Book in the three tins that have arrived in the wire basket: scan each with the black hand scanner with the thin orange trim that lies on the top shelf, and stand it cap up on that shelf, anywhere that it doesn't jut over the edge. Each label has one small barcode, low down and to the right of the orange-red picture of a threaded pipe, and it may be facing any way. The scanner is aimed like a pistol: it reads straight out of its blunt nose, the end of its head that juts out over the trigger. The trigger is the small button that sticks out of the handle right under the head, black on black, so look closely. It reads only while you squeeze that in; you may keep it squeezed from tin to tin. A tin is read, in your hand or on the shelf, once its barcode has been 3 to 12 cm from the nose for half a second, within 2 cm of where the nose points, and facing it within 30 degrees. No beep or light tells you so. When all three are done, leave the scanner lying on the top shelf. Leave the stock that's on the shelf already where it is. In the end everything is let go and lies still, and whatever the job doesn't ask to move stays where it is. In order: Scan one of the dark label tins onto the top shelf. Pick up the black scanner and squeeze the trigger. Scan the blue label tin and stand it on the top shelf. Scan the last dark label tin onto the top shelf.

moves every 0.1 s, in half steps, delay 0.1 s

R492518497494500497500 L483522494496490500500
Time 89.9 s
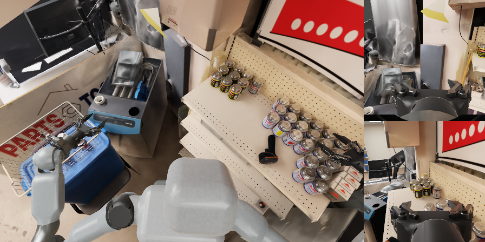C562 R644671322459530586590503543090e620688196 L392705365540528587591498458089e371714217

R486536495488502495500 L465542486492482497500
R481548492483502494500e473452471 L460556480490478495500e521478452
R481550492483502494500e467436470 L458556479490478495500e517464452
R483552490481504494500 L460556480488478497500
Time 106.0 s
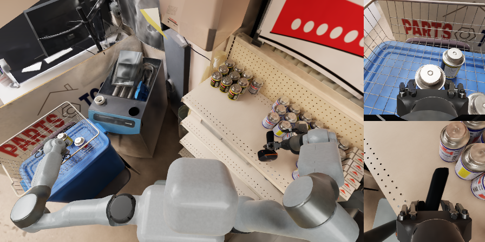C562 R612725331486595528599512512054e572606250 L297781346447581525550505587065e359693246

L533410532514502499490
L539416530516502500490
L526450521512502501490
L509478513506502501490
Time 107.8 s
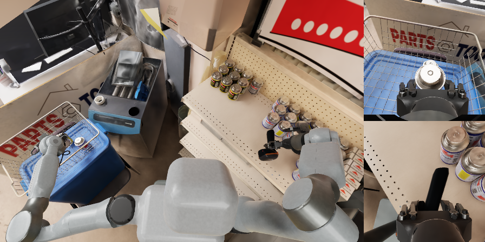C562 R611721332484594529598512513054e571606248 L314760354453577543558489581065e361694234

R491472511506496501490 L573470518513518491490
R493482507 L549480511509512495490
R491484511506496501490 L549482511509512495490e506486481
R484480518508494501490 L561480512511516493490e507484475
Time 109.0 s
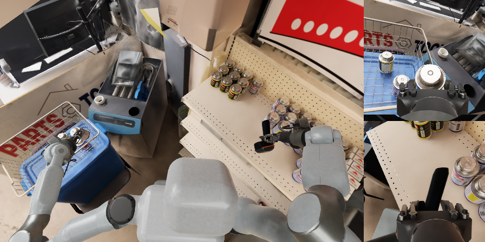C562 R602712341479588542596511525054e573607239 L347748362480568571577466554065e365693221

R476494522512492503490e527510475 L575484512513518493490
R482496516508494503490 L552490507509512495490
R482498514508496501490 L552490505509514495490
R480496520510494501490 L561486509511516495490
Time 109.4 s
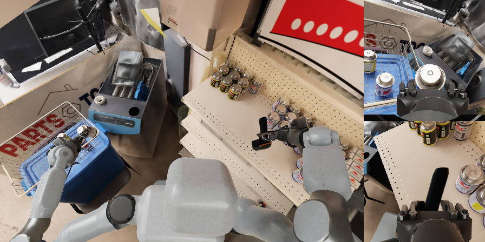C562 R599711344477586546595511529054e576609236 L357746364489563577580460545065e366692219

R476496522512494501490e526512479 L575484510513520495490
R484498514508496501490e526512481 L553490508508514497490
R480498514508494503490 L550490505506512497490
R480498520510494501490 L562484507508516497490
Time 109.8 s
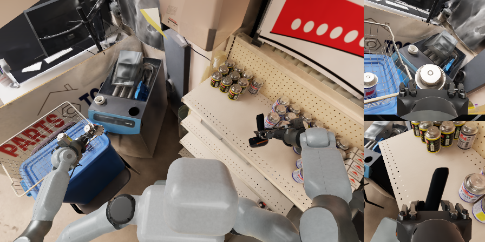C562 R595710348474582551594509533054e579610233 L370742366500558582584456531065e367693217

R475498524512494501490 L580482508511520495490e500492498
R480498514508496501490 L552490505506512497490e500490498
R480498514508496501490e524512484 L552492503504512498490
R478496520510494499490e526514485 L564484505506516499490
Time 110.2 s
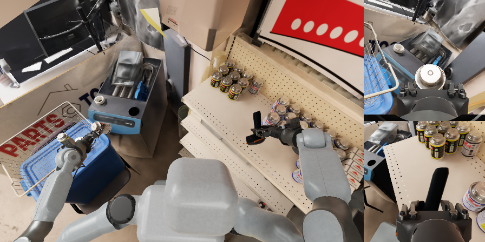C562 R592710351473579555593507536054e582611232 L379740367507554584586453522065e367692217

R469496523512494501490 L582480507508520497490
R478498516508496501490 L554488504506514499490
R476498516508496501490 L554490504504514498490
R474494521512496499490 L564486503504516498490
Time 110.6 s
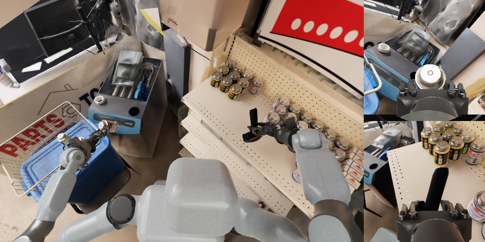C562 R588709355471575559592504539054e584613231 L391737368517550585587452511065e367692218

R467494525512494499490 L582482505506522499490
R478496516508496499490 L556486502504514500490
R478496516508498499490 L554488502502514500490
R472496519510498497490 L566484501504516500490
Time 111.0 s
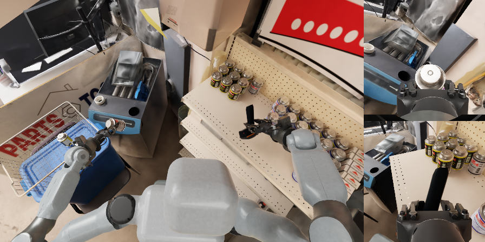C562 R584708359471571564591501541054e585613230 L403734369526548584588453500065e365693221

R465492522510496497490 L582480503506520499490
R474496515506496499490 L556486500504514498490
R476496516508496499490 L552486499502514500490
R472496519508498497490 L562484501502518500490
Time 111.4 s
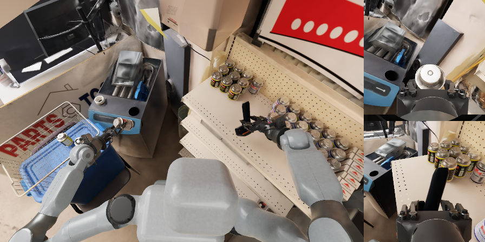C562 R579706363470567568590496543054e585613230 L414731370535546582588453489065e364693225

R466496521508498497490 L580480500504522500490
R476498514506498497490e508502503 L554486500504514500490
R476500514506498497490e508502503 L555486498502514500490
R472494519508498497490 L564484499502518500490
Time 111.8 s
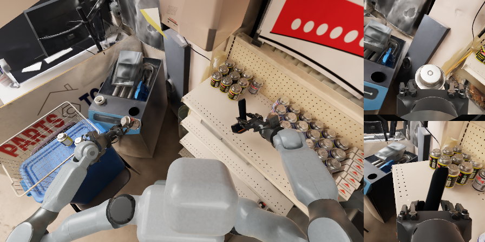C562 R574705366472564571590491544054e586613231 L426729370544544578586454478065e362693230

R464492520510496497490 L579480496504522500490
R476498514506498499490 L553488498504514500490
R477498512504500496490 L553488498502514500490
R472494519507500495490 L565484497502518502490
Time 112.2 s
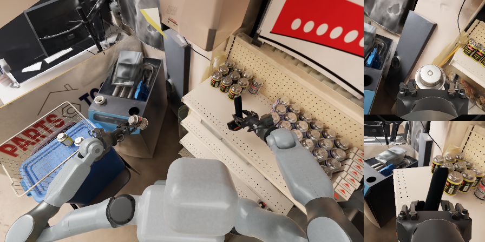C562 R569703370472561574589487543054e586613232 L438726370552543574583456467065e360694237

R464494520509498495490 L579480496504520502490
R476500514504498496490 L553486498502514500490
R477500512504498496490 L551488495502514500490
R472494517506500497490 L561484496502518500490
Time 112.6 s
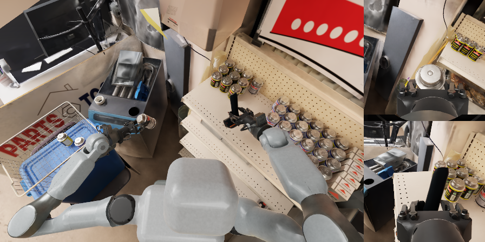C562 R564701374474558577588482544054e584612234 L450723370559543568580458457065e359694246

R466492519509500495490 L577480496502522500490
R476498514504498496490 L548486499502514500490
R475498511504498496490 L546486499502512500490
R472494517507500495490 L559486498502516500490
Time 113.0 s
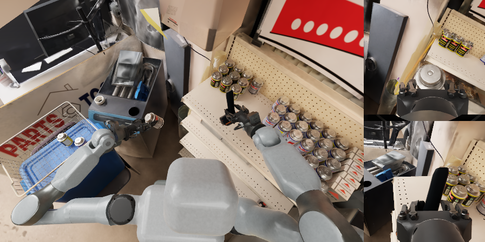C562 R559700377475555580588478543053e583611237 L462720370567542562575460447065e358693255

R466492521507500495490e500498518 L577482494504522500490
R477498512e511502513 L549488497502514500490
R475498511504500496490 L547486497502514500490
R472494517507500495490 L559484498502518500490
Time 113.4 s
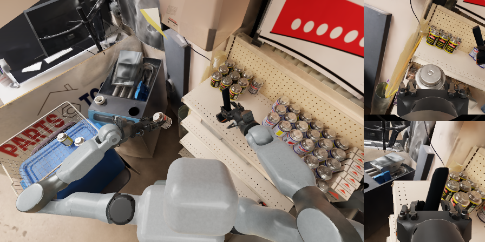C562 R553698380477552582587473541053e582610240 L476717369574541553567462436065e359692268

R462494518507498495490 L575480494502522500490
R476496514 L547488497502514500490
R477498512505500494490e508502517 L547486497502514500490
R476492518507502495490e510502519 L559484498502516500490
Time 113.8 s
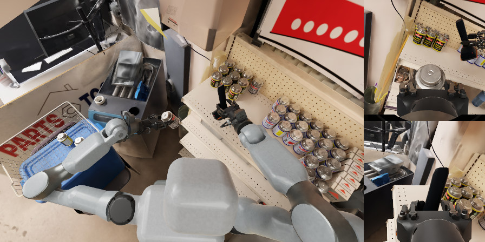C562 R548696384480549585586468539053e580609243 L487714368580541544559463428065e361691279

R462492516505500494490 L575480494504522500490
R475498511 L545488497502514500490
R481496510504500496490e506500517 L542488498500514500490
R487496511e512504517 L550486499502516498490
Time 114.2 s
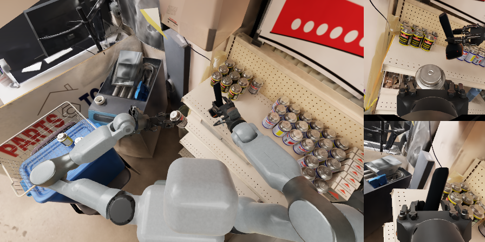C562 R544695386482548586586465538053e580608246 L497712367584541536551465422065e365689289

R481498508502500498490 L557484496502516498490e523472551
R485498508502500496490 L540488500502512498490e518468536
R489498507e511504513 L526492501500508500490
R491498507e517506512 L520496502500506500490
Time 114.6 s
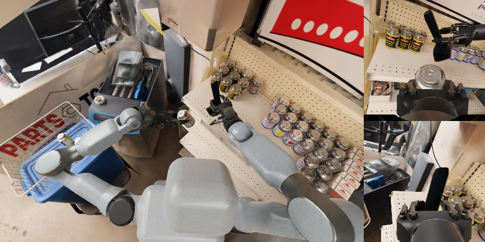C562 R541694387482547586585463538053e580609248 L506709367587540528542467416065e369686297

R491496507502500500490 L520496498
R493496507 L520496498500506500490
R493498505 L516496500e509472511
R495498506502502498490 L512494501500504498490e507468507
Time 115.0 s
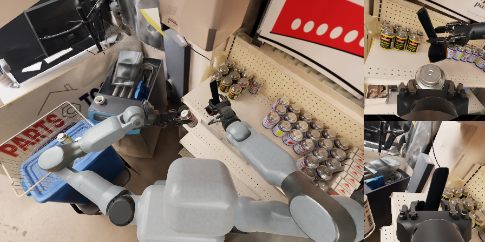C562 R540694388483546587585462537053e582609250 L510708366588540525539467414065e371683300

R495498506e513504509 L510496499
R494498503e519506510 L512498499498504500490
R494498503 L512498499
R498498504 L508498501
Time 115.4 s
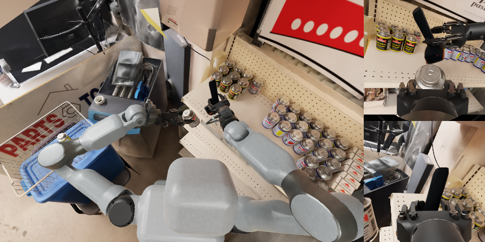C562 R539693389483546587585461537053e583609250 L512708366589540523537467413065e372680302

Le502480498
Le500482496
hold
hold
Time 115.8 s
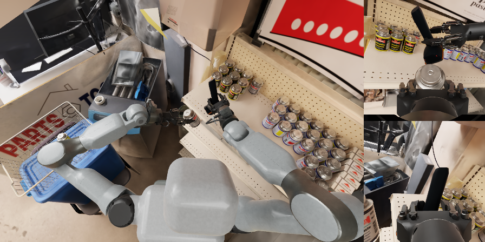C562 R539693389483546587585461537053e583609251 L513708366589540523537467413065e372678302

hold
hold
hold
hold
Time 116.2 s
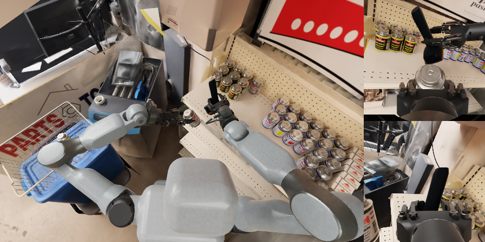C562 R539693389483546587585461536053e583610251 L513708366589540523537466414065e374677304

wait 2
L505506527505500509490
L510514555510500517490
L513518572512500521490
L512518576510498521490e550444543
L514516574508498521490e556434542
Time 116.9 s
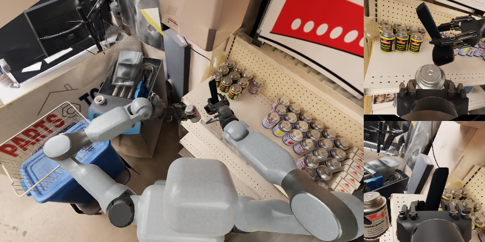C562 R539693389483546587585461536053e583610251 L516711378583549526541477411065e380672310

L507506547506498515490
L505508551504498515490
L512512562504500521490
L518510574504500523490e583428537
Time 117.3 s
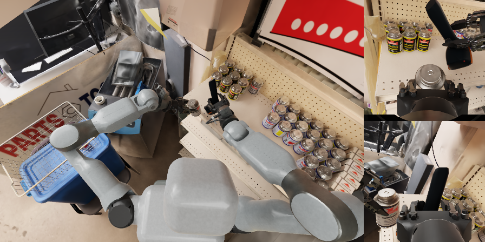C562 R539693389483546587585461536053e583610251 L518714388576559527543486411065e390663317

L508502553503498514490e561430514
L504506557504498517490
L509518563502500518490
L517518566504500519490e586456527
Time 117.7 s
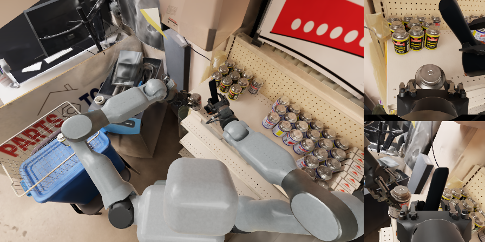C562 R539693389483546587585461536053e583610251 L522716401568568527543493410065e405652322

L507512551503496512490e567454511
L500512542503496512490
L500516536503498510490
L503522530501500508490
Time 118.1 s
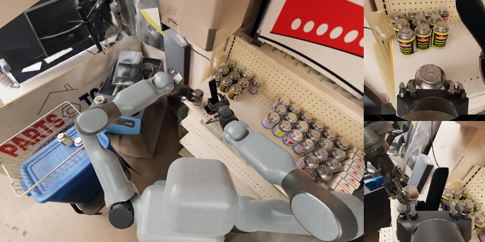C562 R539693389483546587585461536053e583610251 L524718407563572529544497410065e416647325

L502520522501500506490e546474501
L500516520501498506490e547468497
L496512516501498506490
L495512514
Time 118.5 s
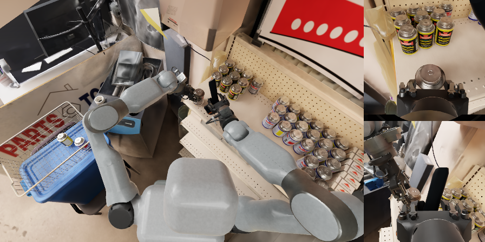C562 R539693389483546587585461536053e583610251 L524721411561574529544499410065e423644326

L497516508
L500518504e518490500
L499516506e522486498
L496510504
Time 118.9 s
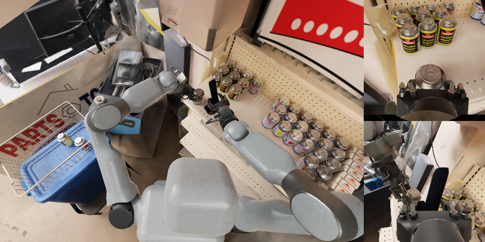C562 R539693389483546587585461536053e583610251 L525723412562573529544499410065e424643326

L494510501
L494510501
L494510501
L494510501
L494510501
L494508499
L494508499
L494508499500500504525
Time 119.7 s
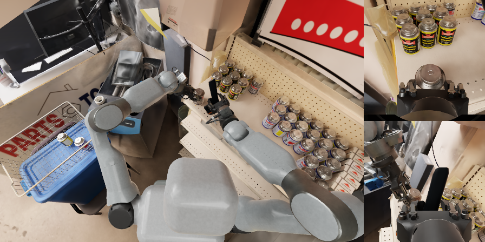C562 R539693389483546587585461536053e583610251 L525723412562573529544499410065e426643326

L496508500500500504525
L498506500500500502522
L504496500500500500507
L504496500
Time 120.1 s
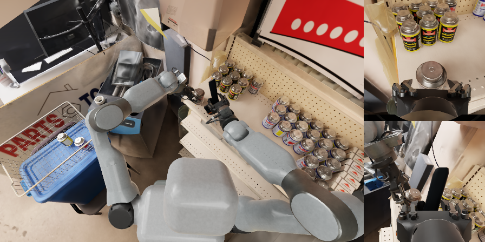C562 R539693389483546587585461536053e583610251 L524725412560575529545499411088e426642326

L502496500
L502498498
L483478490
L464460482
L434440473500494500500
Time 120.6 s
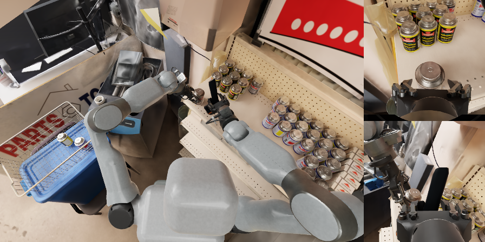C562 R539693389483546587585461536053e583610251 L521720410560574529545499411088e422640323

L420438461500488500500
L422456462500486500500e453446429
L431480465498484502500e473448435
L429494468497482506500
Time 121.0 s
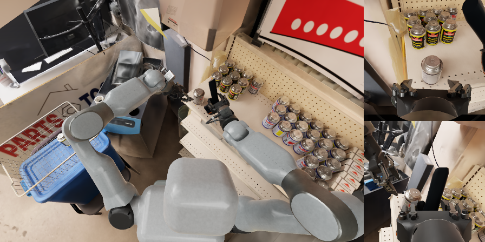C562 R539693389483546587585461536053e583610251 L506711404557574535554499416088e413632312

L450494479498488504500
L452502479496488502500
L438508479496482502500e493468451
L426510478496480502500e496460441
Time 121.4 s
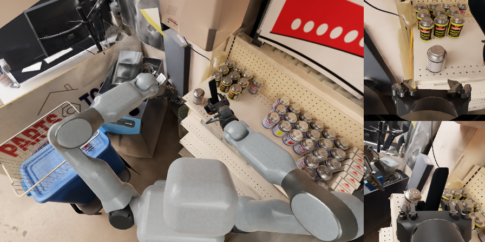C562 R539693389483546587585461536053e583610251 L495710400552576539563497422088e408627303

L448508482500486504500
L447512484498484502500
L438514481498482502500
L426518478496478502500e495476451
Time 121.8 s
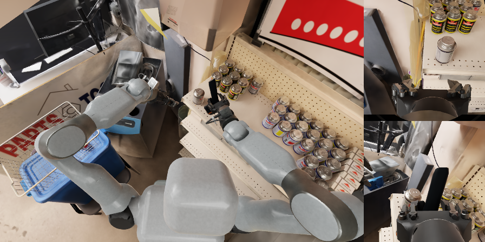C562 R539693389483546587585461536053e583610251 L483712397546577545572497431088e407623295

L452514481496486502500e516470461
L447514484498486504500
L437516483498480502500
L428518480498478500500
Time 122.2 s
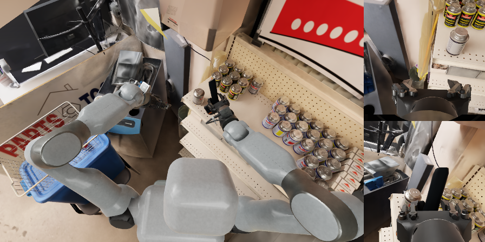C562 R539693389483546587585461536053e583610251 L471715394539578549580497441088e406619287

L451514485498486500500e505484468
L449516485498484500500e513482471
L437518483498480502500
L426522480498478502500
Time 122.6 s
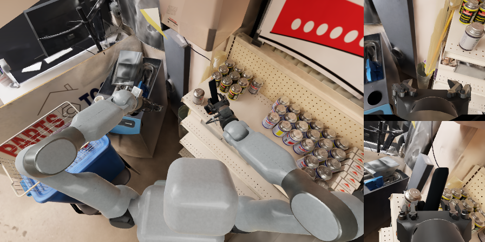C562 R539693389483546587585461536053e583610251 L459718391533579552587496452088e405618281

L451516485498486500500
L451516485498486500500
L439520484498480502500e506490477
L430524481496476502500e511488475
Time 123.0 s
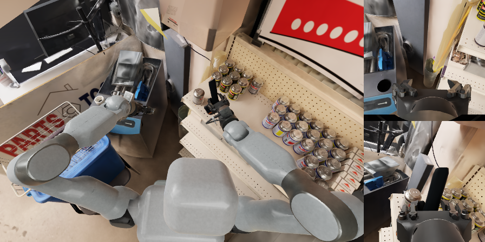C562 R539693389483546587585461536053e583610251 L448721388526579555593495463088e403617277

L452518483496484502500
L449518485496486502500
L439522484496482502500
L430526481494476501500
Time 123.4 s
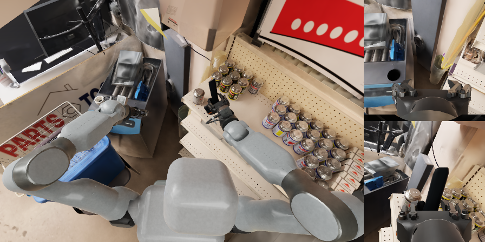C562 R539693389483546587585461536053e583610251 L436725385518581555597496475088e403616273

L453518485496484500500
L451518485496484500500
L439522484496480502500
L432526481496478502500
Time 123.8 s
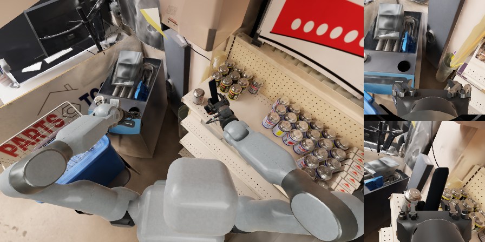C562 R539693389483546587585461536053e583610251 L425729382510583555599496489088e402616271

L453520485496484502500
L451520485496484502500
L441524484496480502500
L430528479496476502500
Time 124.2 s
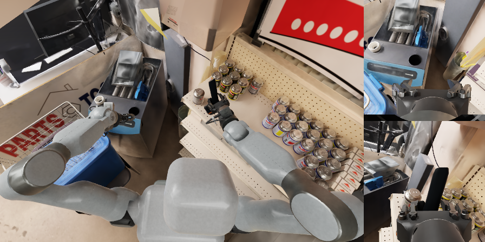C562 R539693389483546587585461536053e583610251 L414733379502585553600497502088e401617270

L453520485496484502500
L453520485496484502500e478512496
L441524484496480502500e472518495
L432528481496476502500
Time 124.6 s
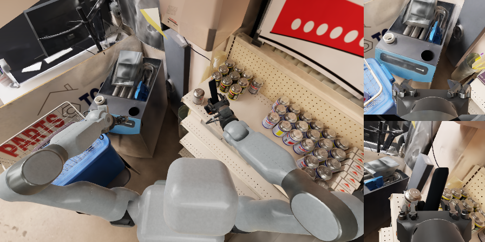C562 R539693389483546587585461536053e583610251 L403738376494586550599498516088e399618270

L451518489498484502500
L451520487496484502500e476516497
L439524484496478502500e468522497
L432528481498476502500
